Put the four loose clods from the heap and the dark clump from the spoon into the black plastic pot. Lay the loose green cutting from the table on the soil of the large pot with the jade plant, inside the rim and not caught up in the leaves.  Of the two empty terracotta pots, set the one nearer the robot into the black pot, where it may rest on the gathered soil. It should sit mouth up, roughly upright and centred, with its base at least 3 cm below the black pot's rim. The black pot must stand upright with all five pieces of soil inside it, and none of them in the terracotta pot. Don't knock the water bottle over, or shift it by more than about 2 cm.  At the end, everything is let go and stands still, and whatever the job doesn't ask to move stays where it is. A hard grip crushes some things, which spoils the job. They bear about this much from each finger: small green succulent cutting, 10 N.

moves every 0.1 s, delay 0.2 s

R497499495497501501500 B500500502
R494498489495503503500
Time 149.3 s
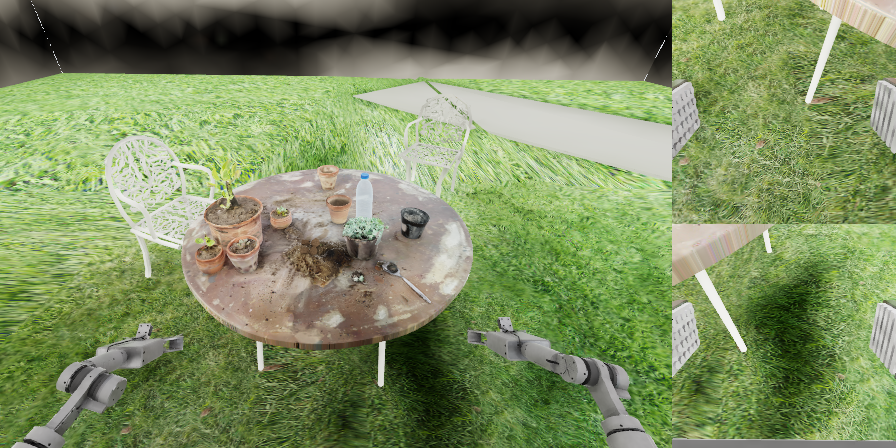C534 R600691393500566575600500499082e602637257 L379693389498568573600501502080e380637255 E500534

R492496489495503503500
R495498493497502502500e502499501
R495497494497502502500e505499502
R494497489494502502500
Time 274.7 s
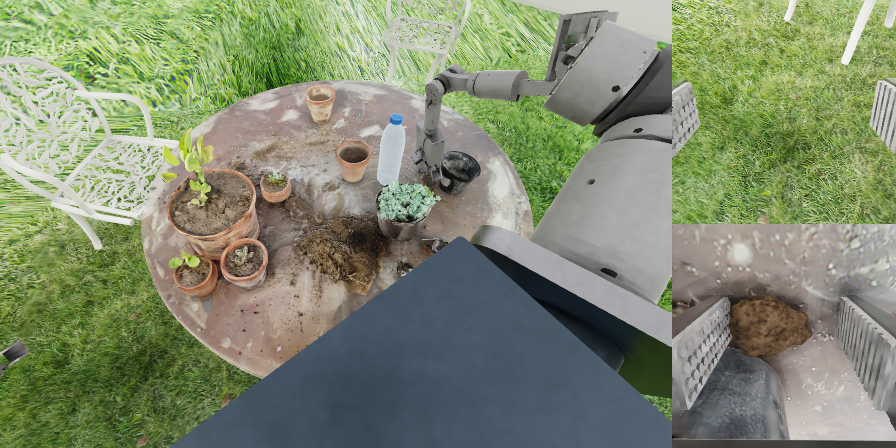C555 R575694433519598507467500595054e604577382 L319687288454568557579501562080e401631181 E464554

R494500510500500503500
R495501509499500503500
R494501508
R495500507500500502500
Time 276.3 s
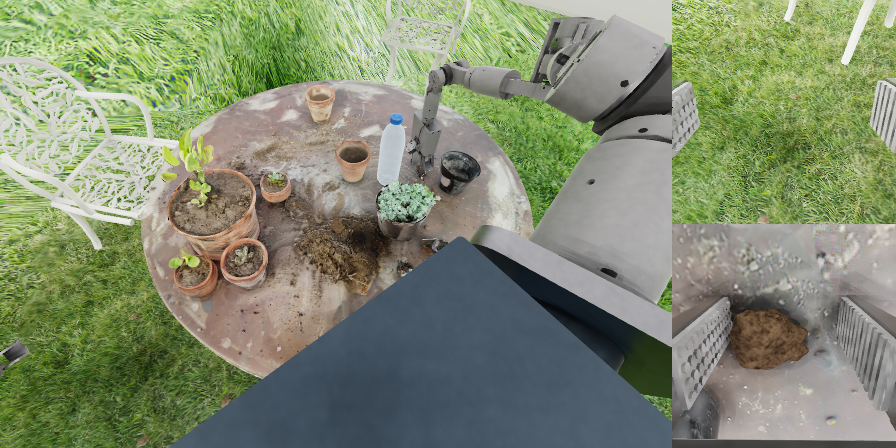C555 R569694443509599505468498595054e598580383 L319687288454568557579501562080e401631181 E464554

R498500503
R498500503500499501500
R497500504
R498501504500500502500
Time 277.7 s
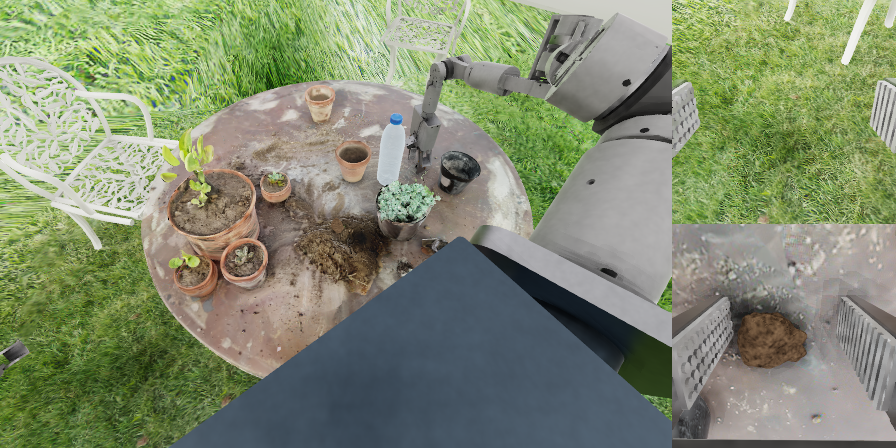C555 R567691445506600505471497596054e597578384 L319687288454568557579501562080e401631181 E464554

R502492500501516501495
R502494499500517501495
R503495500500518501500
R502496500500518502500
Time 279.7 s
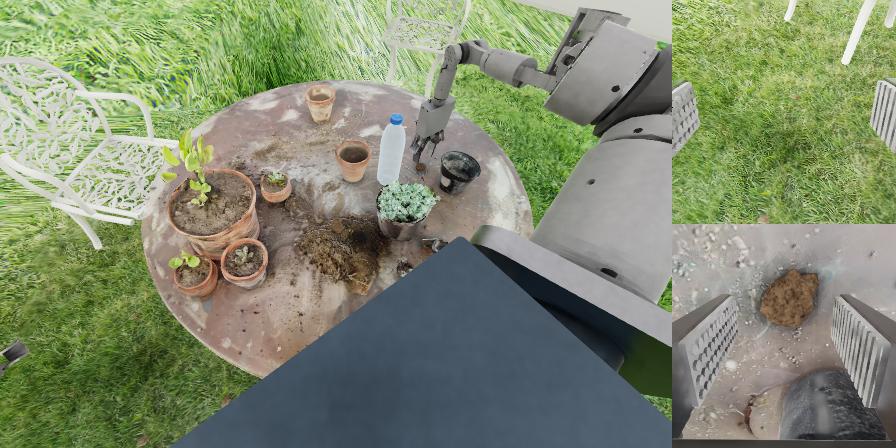C555 R571683444501600501586498551049e603577383 L319687288454568557579501562080e401631181 E464554

R502498500500517500500
R501499500500509500500
hold
hold
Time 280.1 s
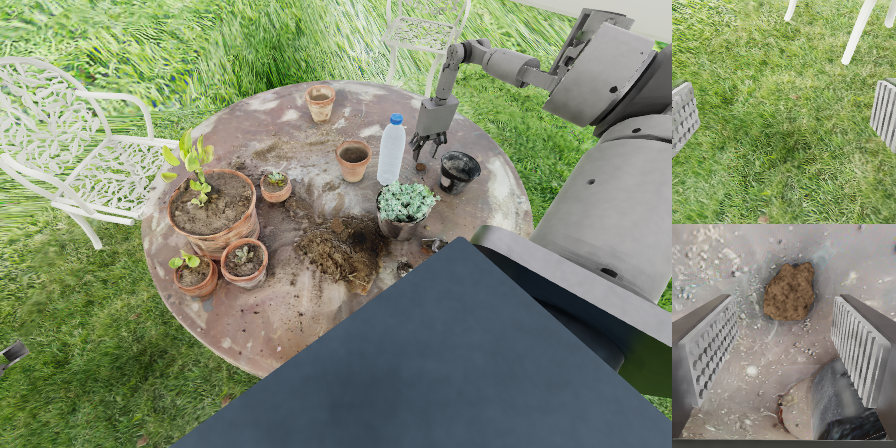C555 R571682444501600500595499532049e604577383 L319687288454568557579501562080e401631181 E464554

hold
R501505500500501500500
R501509500500502500500
R500510499
R500509499500502501500
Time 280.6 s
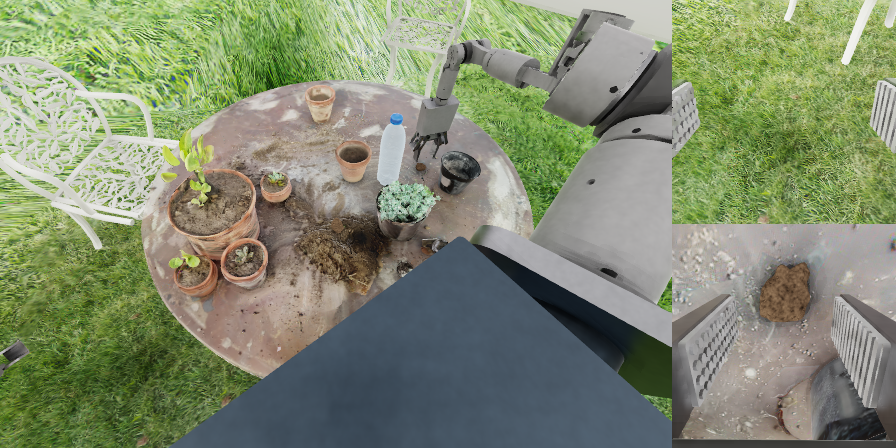C555 R572683444501600501595499530049e604577382 L319687288454568557579501562080e401631181 E464554

R500506499
R500505500
R501506500
R500507499
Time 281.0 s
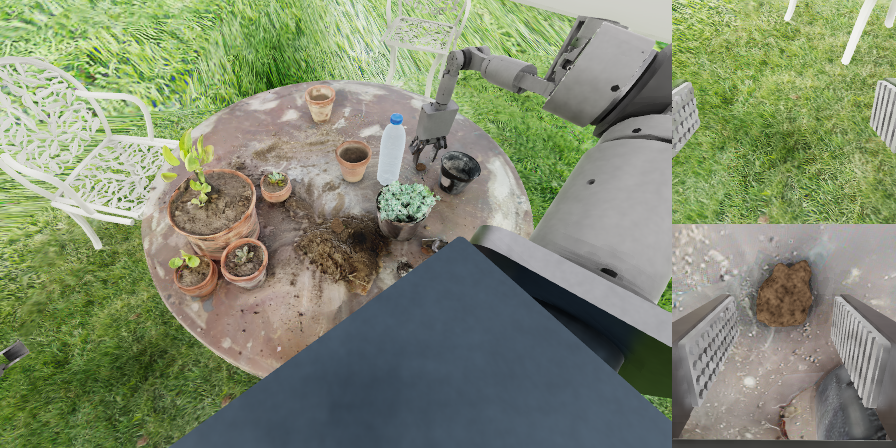C555 R572686443501600500596499528049e603579382 L319687288454568557579501562080e401631181 E464554

R500506499
R500506500
R500505500
R499504499
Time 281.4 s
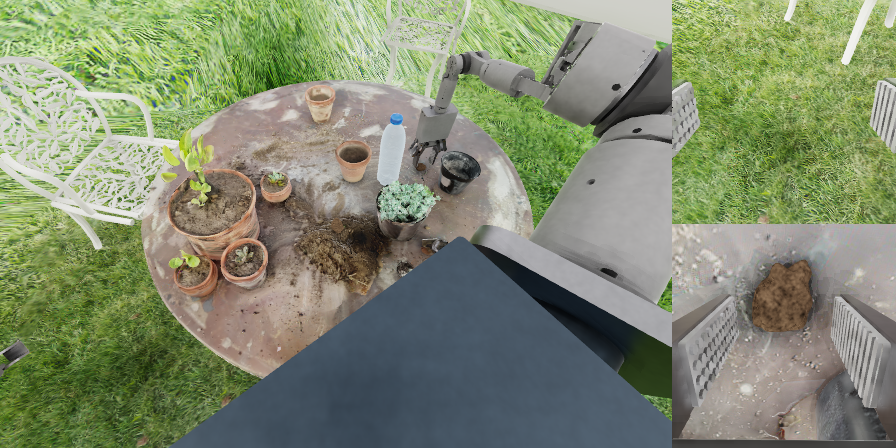C555 R572689443501600501596499528049e602581381 L319687288454568557579501562080e401631181 E464554

R500504500499501500500
R500504500
R499503500
R500503500
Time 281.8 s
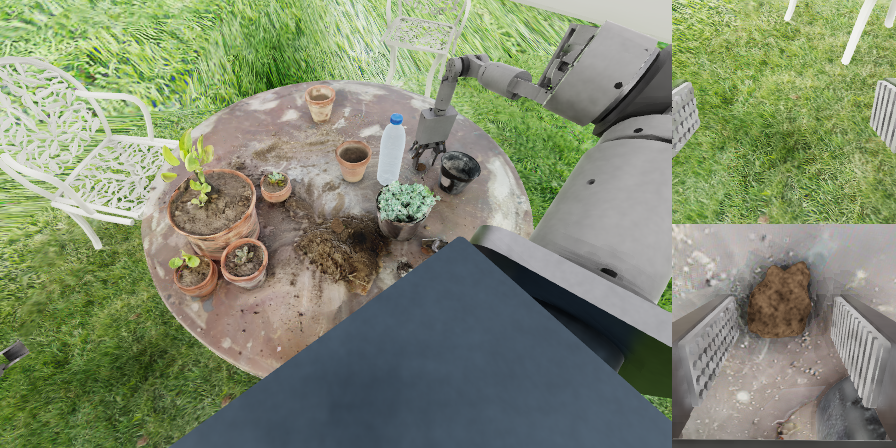C555 R573691444501600500596499527049e600582381 L319687288454568557579501562080e401631181 E464554

R500503500
R499504500
R499504500
R500504499
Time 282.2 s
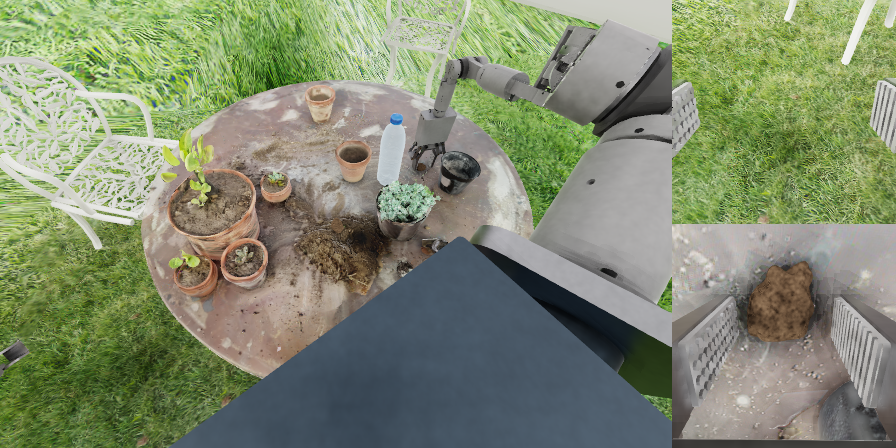C555 R572692444501600500596500527049e599583381 L319687288454568557579501562080e401631181 E464554

R500504500
R500504500
R499502500500500500495
R499500500500500500495
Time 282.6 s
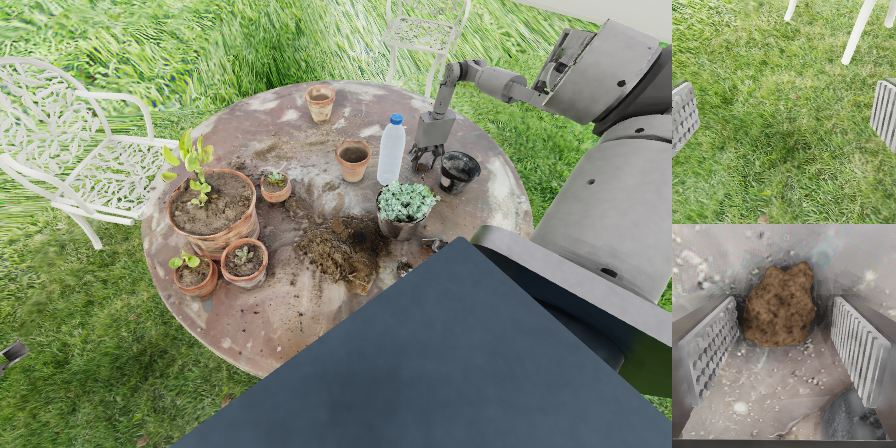C555 R573694443501600500596499527049e598584381 L319687288454568557579501562080e401631181 E464554

R500500500500500500495
R500500500500500500495
R500500500500500500495
R500500500500500500495
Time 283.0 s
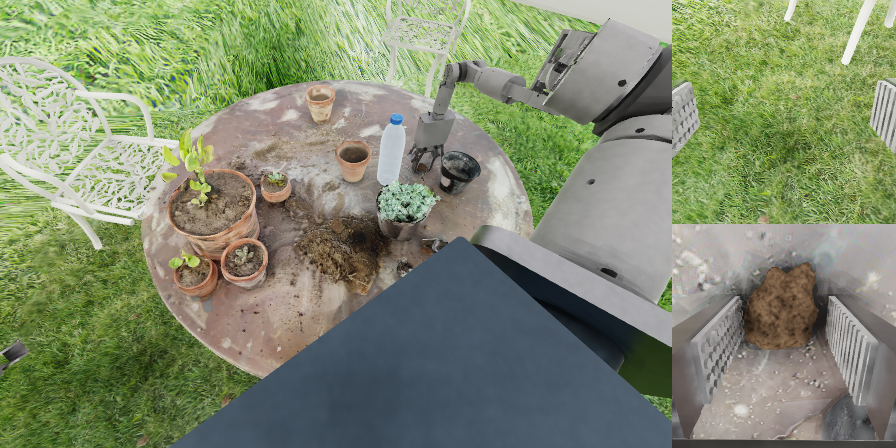C555 R572694443501600500596499527043e598584381 L319687288454568557579501562080e401631181 E464554

R500500500500500500495
R500500500500500500495
R500500500500500500495
R500500500500500500495
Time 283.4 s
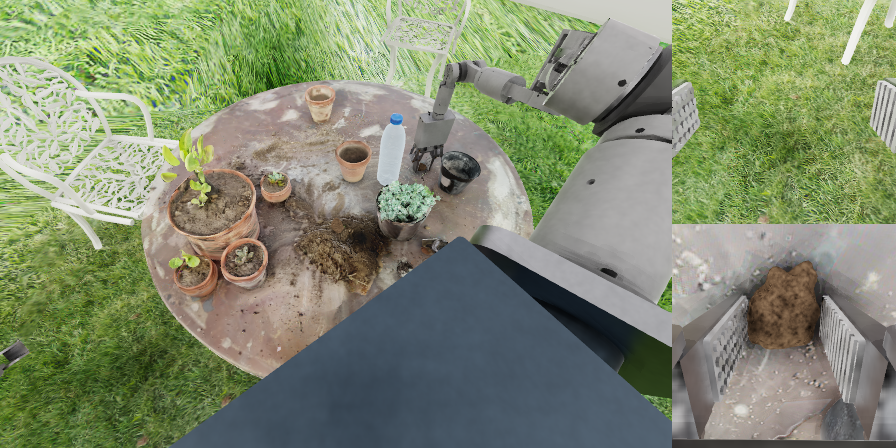C555 R572694443501600500596499527036e598584381 L319687288454568557579501562080e401631181 E464554

R500500500500500500495
R500500500500500500495
R500500500500500500508
R500494499
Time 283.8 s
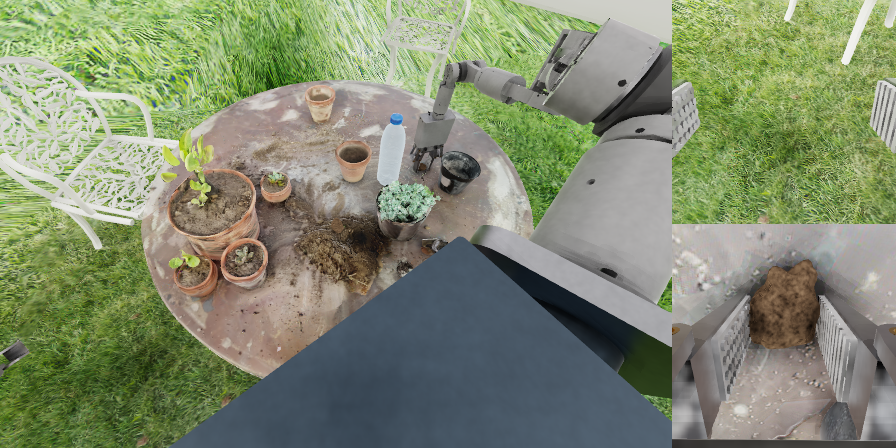C555 R572694443501600500596499527033e598583381 L319687288454568557579501562080e401631181 E464554

R500488499
R501486501
R501486501
R501486500501499500500
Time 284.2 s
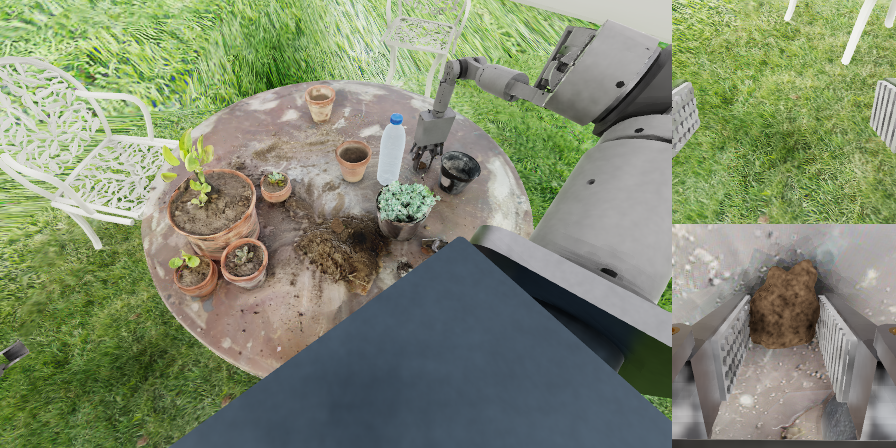C555 R572691443501600500596499527033e600582381 L319687288454568557579501562080e401631181 E464554

R502486500501498500500
R504487499500497499500
R503486499500496499500
R503486498500496500500
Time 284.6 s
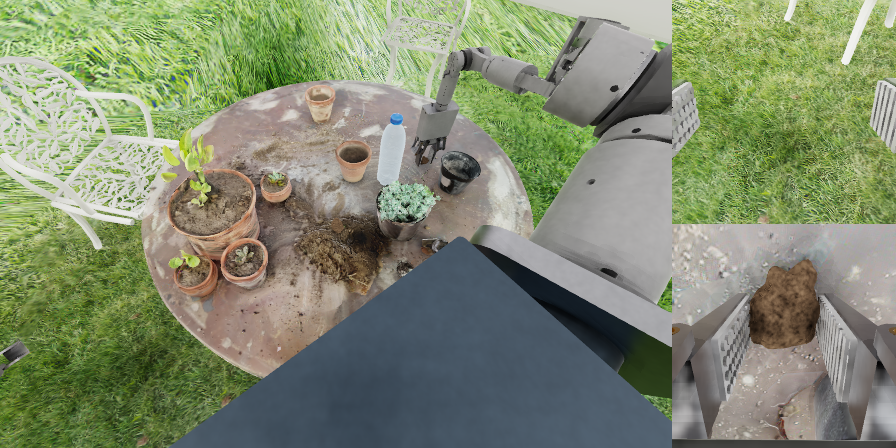C555 R572686443501600500596499529033e604579382 L319687288454568557579501562080e401631181 E464554

R504486498500497500500
R504486499500497500500
R503486499500496500500
R503486498500496500500
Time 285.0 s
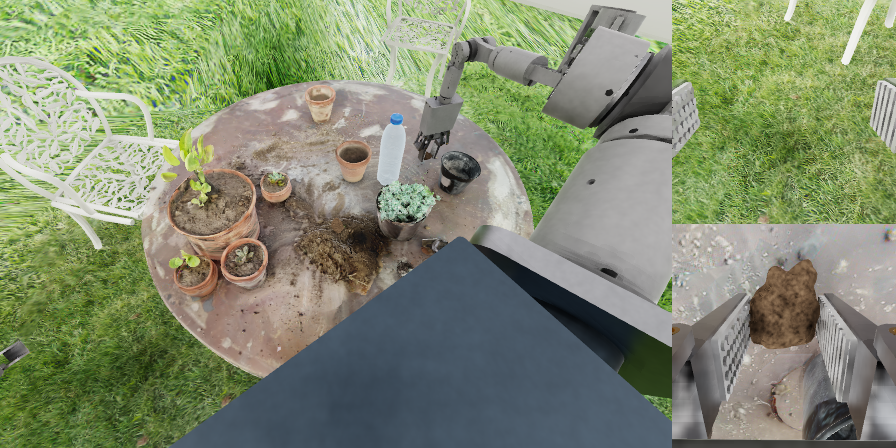C555 R573680442501600500594499534033e607575382 L319687288454568557579501562080e401631181 E464554

R503486498500496500500
R504487499500496499500
R504486499500496499500
R504486498500495500500
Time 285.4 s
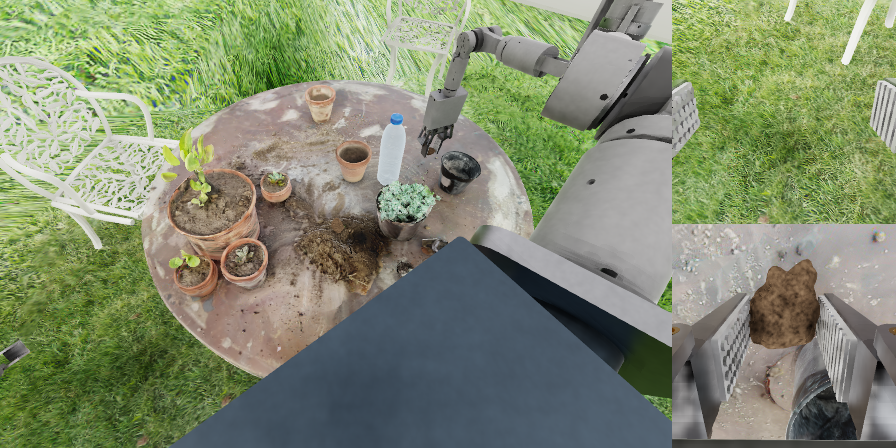C555 R574674441501600500592499539033e611571382 L319687288454568557579501562080e401631181 E464554

R505486498501495500500
R504487498501496500500
R505487497500496500500
R506487496500495500500
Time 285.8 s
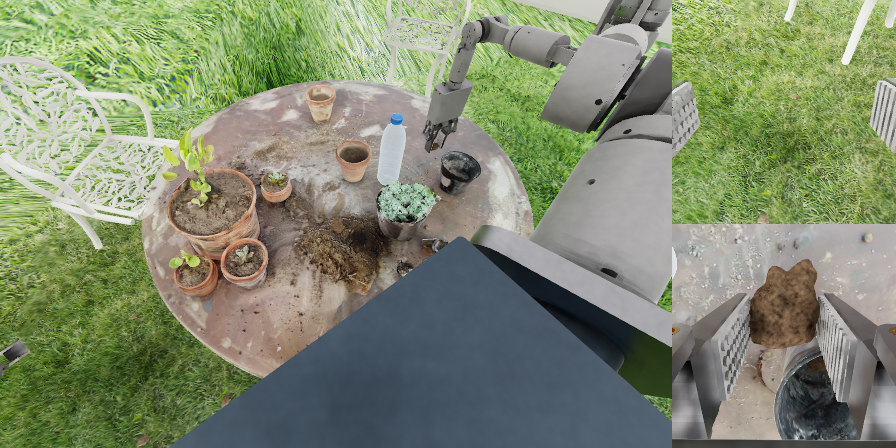C555 R576668441501600500589499545033e614566382 L319687288454568557579501562080e401631181 E464554

R507487496500495500500
R508488496500495499500e509493497
R507488496500495499500e508493497
R506488496500495500500
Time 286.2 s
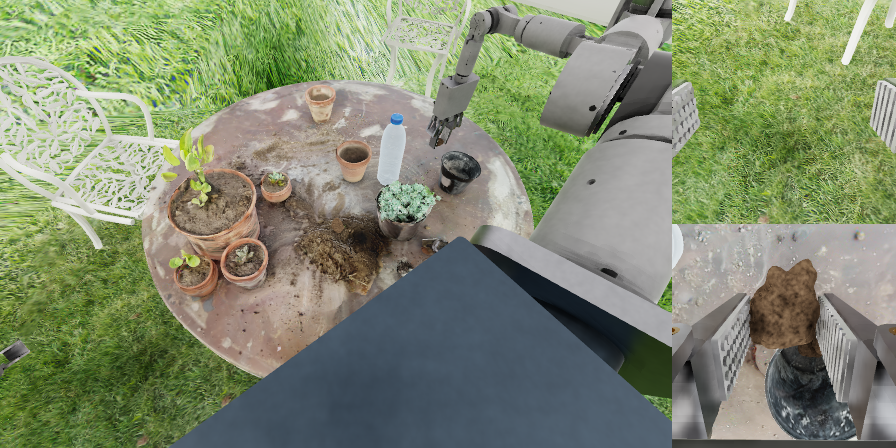C555 R578663439501600500586499552033e618561381 L319687289454568557579501562080e401631181 E464554

R507489496500496500500
R510494494500496500500
R512499492500495500500
R513500491500495499500
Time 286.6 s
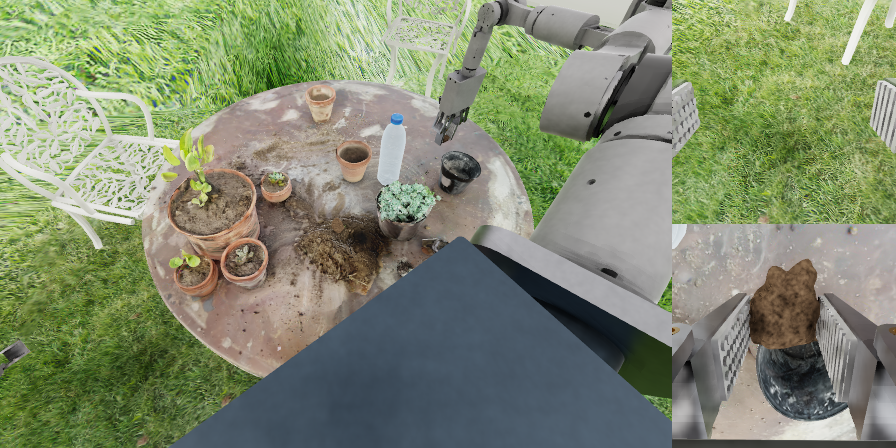C555 R580658437501600500582499557033e621558380 L319687289454568557579501562080e401631181 E464554

R513500491500496499500
R513500491500496500500
R512501492500496500500
R511501493500497499500
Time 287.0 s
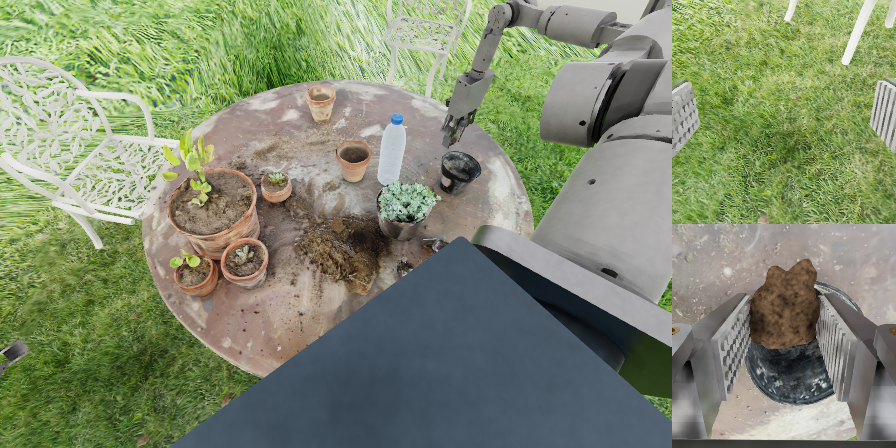C555 R585658433500600501577499564033e626555377 L319687289454568557579501562080e401631181 E464554

R508500494500498499500
R507501495500498500500
R506503496500497500500
R507504495
